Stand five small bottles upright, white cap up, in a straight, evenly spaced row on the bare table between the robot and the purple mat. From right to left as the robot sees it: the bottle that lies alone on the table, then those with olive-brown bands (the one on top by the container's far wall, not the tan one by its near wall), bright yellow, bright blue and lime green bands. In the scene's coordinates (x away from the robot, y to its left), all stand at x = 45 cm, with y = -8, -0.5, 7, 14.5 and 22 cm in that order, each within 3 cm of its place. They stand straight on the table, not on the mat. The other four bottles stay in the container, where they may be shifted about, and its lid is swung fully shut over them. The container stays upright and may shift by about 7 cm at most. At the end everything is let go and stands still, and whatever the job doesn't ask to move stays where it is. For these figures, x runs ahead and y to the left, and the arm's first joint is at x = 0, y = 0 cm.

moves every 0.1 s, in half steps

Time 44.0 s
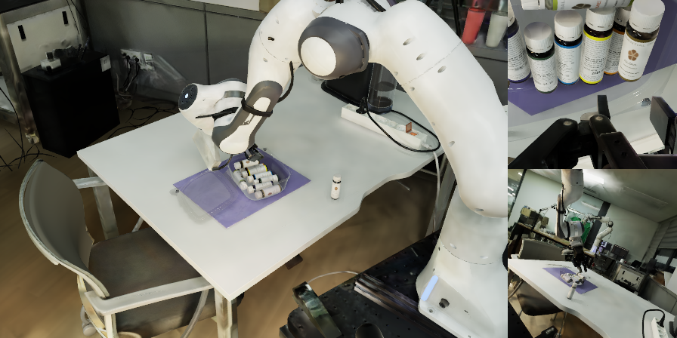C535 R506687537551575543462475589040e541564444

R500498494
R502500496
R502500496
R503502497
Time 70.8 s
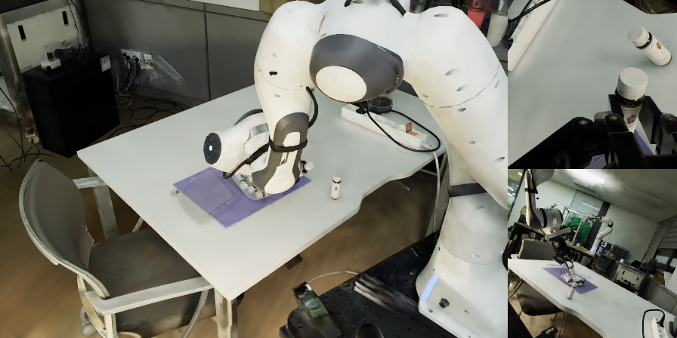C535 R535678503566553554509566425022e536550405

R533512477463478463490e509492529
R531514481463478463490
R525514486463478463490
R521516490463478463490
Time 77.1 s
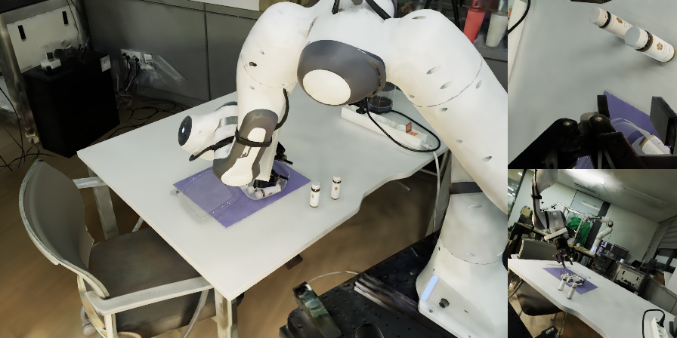C535 R525680503571559539474573436040e533555412

R477494528535532531500
R478496530533534529500
R478498532533534529500
R478500535534534526500
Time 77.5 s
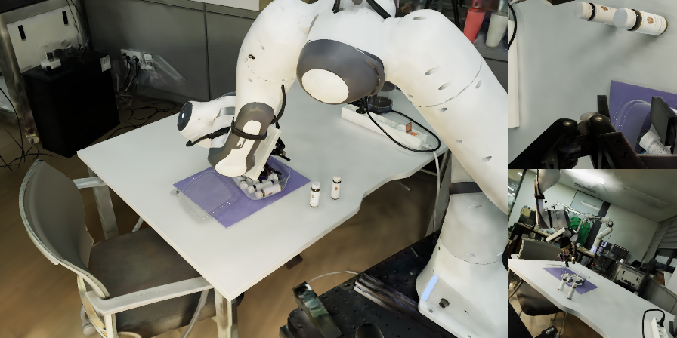C535 R522678506568564536452576456040e533555412

R477502538534534526500
R477504538535534525500
R479504540535534525500
R479504540534536524500e489520512
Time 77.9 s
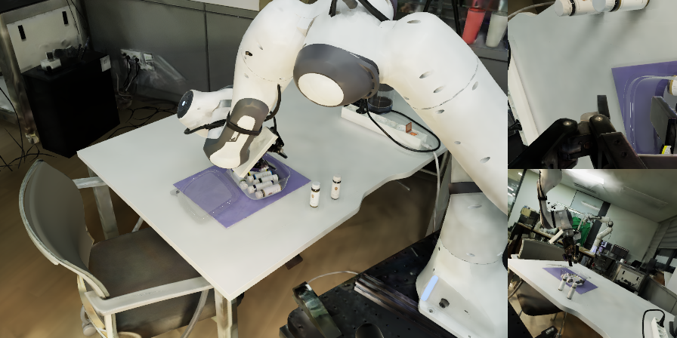C535 R519677511566568533434573482040e532556414

R479506540532536525500
R480506541532536525500
R480506541531536523500
R480506541531538523500
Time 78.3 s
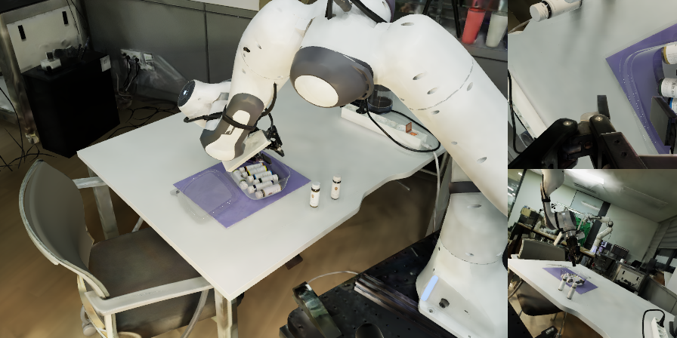C535 R518677516563571531425566504040e532558416

R479508540532538522500
R479510542532538522500
R479510542531538521500
R480512541531538521500
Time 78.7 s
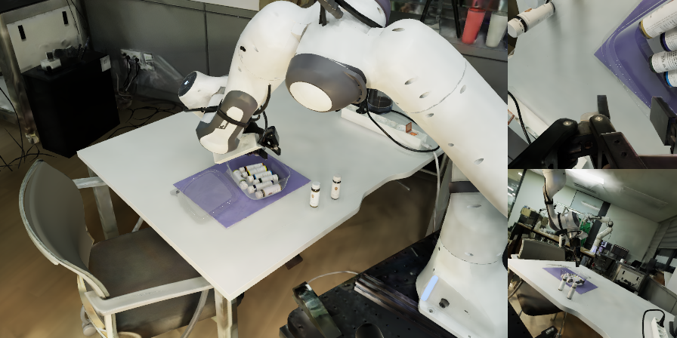C535 R516677521560575528421552533040e531560418

R481512543531538521500
R481512543531540521500
R481512543528540520500
R481514543528540520500
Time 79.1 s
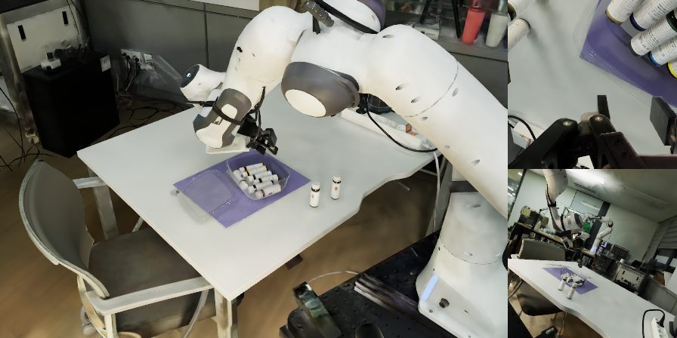C535 R514678525558577525425539553040e530563420

R481514543528540520500
R483516541529542518500
R483518541529542518500
R484522540527542516500
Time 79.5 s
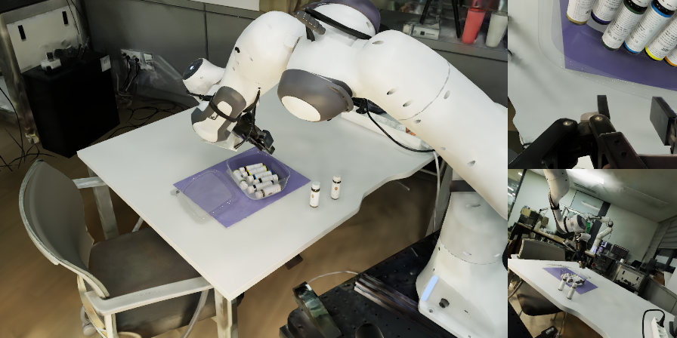C535 R513679530554581523438520576040e529567423

R485524537527542516500
R488528535524542516500
R488528529523540514500
R491524523519530510500
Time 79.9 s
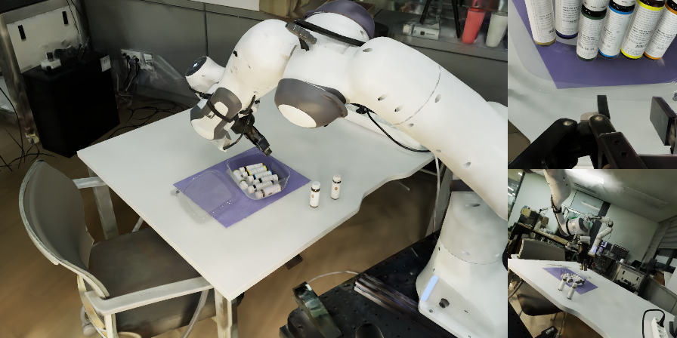C535 R512682534551584520455506589040e528571426

R493522517514520507500
R494522511511514504500e495520510
R494522508508512503500
R492524509508510503500
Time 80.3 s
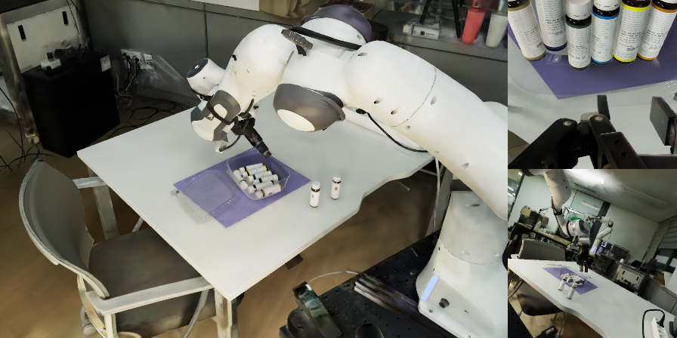C535 R512684535551584519463501593040e527573427

R492524509507508505500
R491520508505504503500
R491516505
R490512504
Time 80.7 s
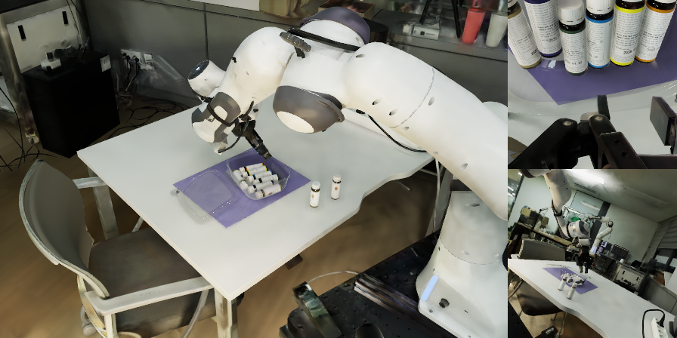C535 R512686536551584519467498594040e527575428

R490510504
R490510504
R490510504
R491510502
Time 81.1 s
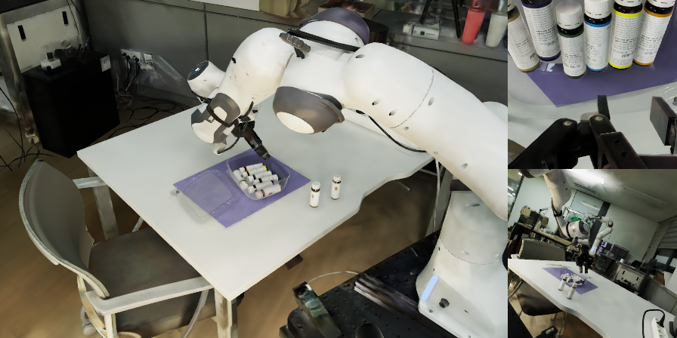C535 R512687536550584520467498594040e527575428

R494508502
R498504501
hold
hold
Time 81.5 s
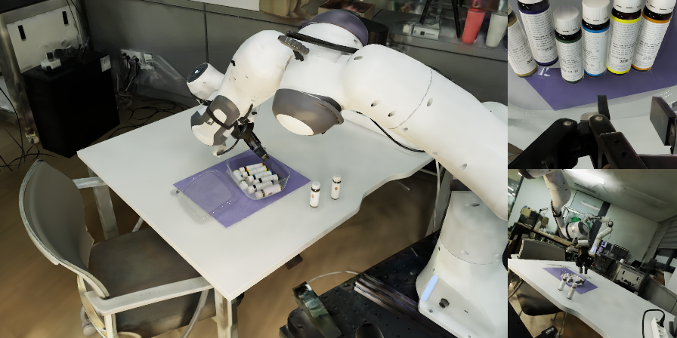C535 R511688536550584520466497594040e527576428

hold
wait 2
R499494493490488501540
R498492489481476503540
R497488484474464507540
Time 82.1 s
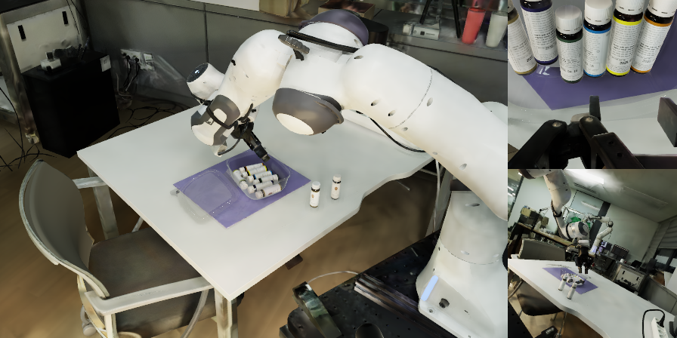C535 R511688536550584521463499593052e527576428

R499482480470458508533
R503476473467454510523
R505474469465454509513
R507474465467452510500
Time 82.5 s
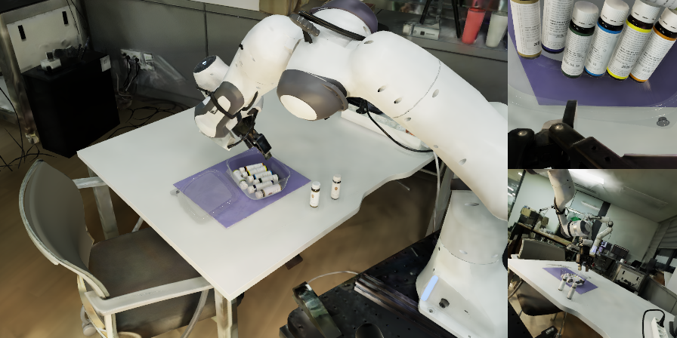C535 R509687536541589518443510581085e530570431

R508474464468450509500
R510476462471450509500
R510476462472448508500
R513476463472448508500
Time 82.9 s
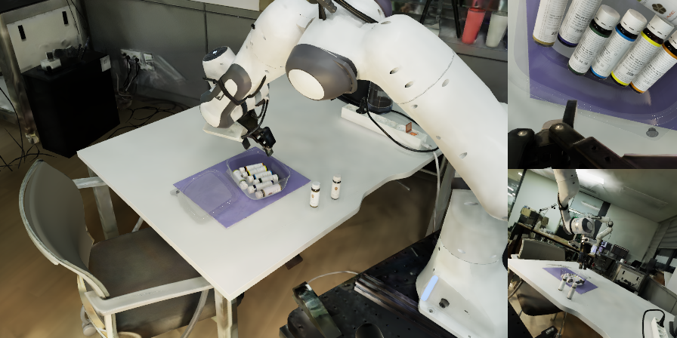C535 R507685534533593514425516564085e535563433

R514476464474448507500
R514478464475446508500
R515480466478446508500
R516490470478446508500
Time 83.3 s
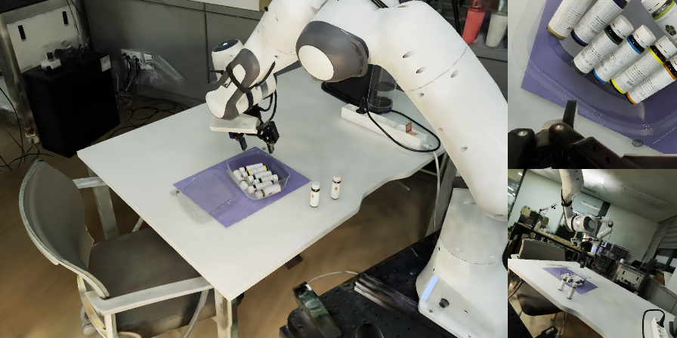C535 R507683532526596511413518546085e539558435

R516500473481446509500
R517508477481444509500
R519514479482444510500
R517514480482444510500
